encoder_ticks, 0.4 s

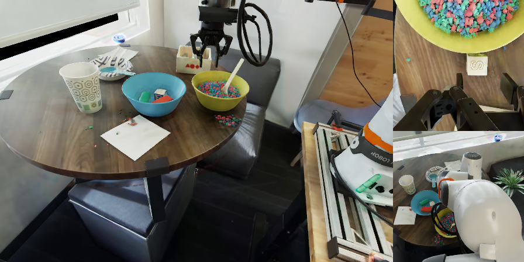R joints -10 8 -5 -122 4 126 42, 526 -130 75, -7 8 -99, 87 49 -2, 50. Camera 342 534 359, 22 -73 -65, -93 -36 9
1932,2139,1991,659,2099,3484,2531,50

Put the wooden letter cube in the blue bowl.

1931,2131,1991,647,2107,3494,2522,50
